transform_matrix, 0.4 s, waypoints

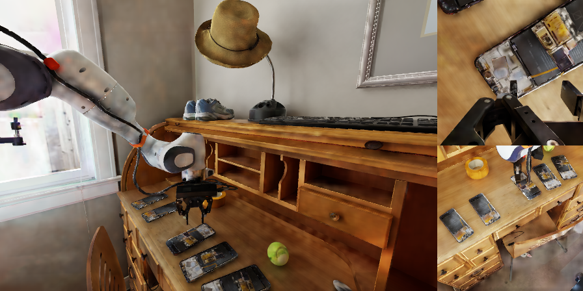R 670 -186 219, -1 -2 -100, -72 70 -1, 50. Camera 232 -642 638, 78 60 -19, 61 -79 0
matrix: -0.696 -0.718 -0.006 0.670 -0.718 0.696 -0.024 -0.186 0.022 -0.013 -1.000 0.219; gripper: 0.050

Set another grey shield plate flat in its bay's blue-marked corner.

matrix: -0.542 -0.840 -0.002 0.690 -0.840 0.542 0.000 -0.227 0.001 0.002 -1.000 0.217
